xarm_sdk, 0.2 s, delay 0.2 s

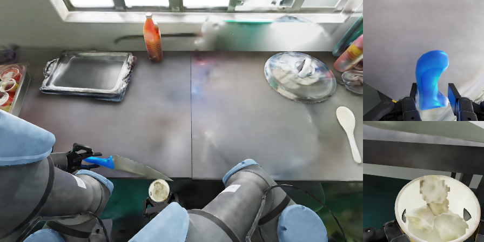R 174 64 -77, 86 10 -50, 11 -99 -1, 74. L 288 291 45, 26 -67 -69, 76 -30 57, 43. Camera 40 -26 735, 49 -3 -87, -9 -100 -1
right.set_servo_cartesian([173.7, 63.8, -77.5, -179.3, -59.9, 5.7])
right.set_gripper_position(716)
left.set_servo_cartesian([287.8, 290.9, 45.1, 140.4, 25.9, 48.9])
left.set_gripper_position(414)

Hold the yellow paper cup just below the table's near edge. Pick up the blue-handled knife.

right.set_servo_cartesian([173.7, 63.9, -77.5, -179.3, -59.9, 5.8])
right.set_gripper_position(714)
left.set_servo_cartesian([292.4, 291.6, 72.4, 139.1, 28.9, 48.3])
left.set_gripper_position(246)
